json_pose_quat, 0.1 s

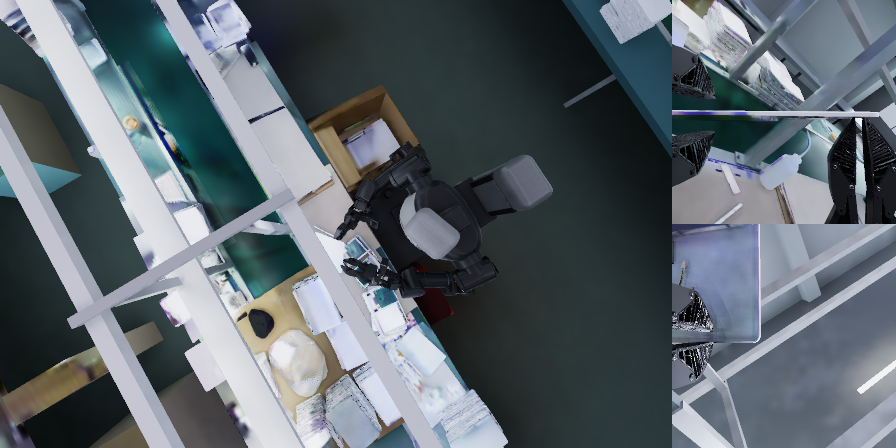R 379 -156 320, 79 25 55, -36 -53 76, 8. L 409 -29 226, 61 -75 -24, -70 -38 -60, 29. Camera 383 -145 1529, -3 -5 -100, -86 52 0
{"right": {"position": [0.379, -0.156, 0.320], "rotation": [0.364, 0.350, 0.317, 0.803], "gripper": 0.008}, "left": {"position": [0.409, -0.029, 0.226], "rotation": [0.068, 0.561, -0.551, 0.613], "gripper": 0.029}}

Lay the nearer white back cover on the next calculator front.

{"right": {"gripper": 0.000}, "left": {"position": [0.419, -0.042, 0.225], "rotation": [0.078, 0.559, -0.561, 0.606], "gripper": 0.021}}
